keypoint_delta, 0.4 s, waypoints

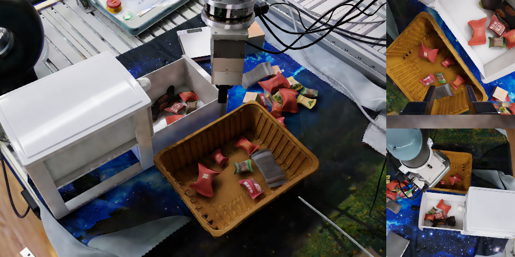R 61 552 517, -1 98 -21, 4 21 98, 44. Camera 724, 1 79 61, 100 -1 0

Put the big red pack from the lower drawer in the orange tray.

R418528561506501503498500494
